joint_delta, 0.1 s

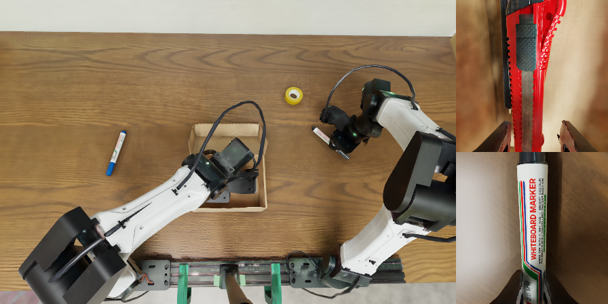R joints -15 115 75 -50 -9 -59, 352 -317 20, 3 15 -99, 68 -73 -9, 14. L joints -47 93 56 -39 -3 46, 231 26 57, 21 -11 -97, -98 2 -21, 36. Camera 60 29 788, 33 -4 -94, -1 -100 3

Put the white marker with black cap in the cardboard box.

R526416544402501472486 L502454619374497442501
